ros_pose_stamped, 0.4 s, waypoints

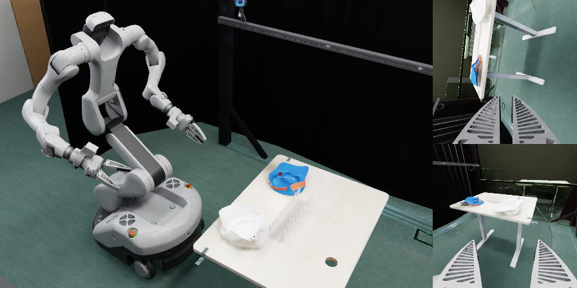R 299 -363 180, 82 38 -42, 42 -91 0, 119. L 277 225 58, 86 6 -50, -48 -18 -86, 24. Base. Camera 1449 -1254 1321, -49 67 -56, 81 59 0
right_pose: {position: {x: 0.2992, y: -0.3630, z: 0.1801}, orientation: {x: -0.824, y: -0.183, z: -0.524, w: 0.116}}
right_gripper: {position: 0.1191}
left_pose: {position: {x: 0.2772, y: 0.2255, z: 0.0581}, orientation: {x: -0.676, y: 0.542, z: -0.367, w: 0.339}}
left_gripper: {position: 0.0235}
base: {forward: 0.0000, left: 0.0000, turn_left: 0.000}

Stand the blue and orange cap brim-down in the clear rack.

right_pose: {position: {x: 0.2997, y: -0.3633, z: 0.1796}, orientation: {x: -0.824, y: -0.182, z: -0.523, w: 0.116}}
right_gripper: {position: 0.1190}
left_pose: {position: {x: 0.2772, y: 0.2255, z: 0.0581}, orientation: {x: -0.676, y: 0.541, z: -0.368, w: 0.338}}
left_gripper: {position: 0.0240}
base: {forward: 0.0167, left: 0.0012, turn_left: 0.000}
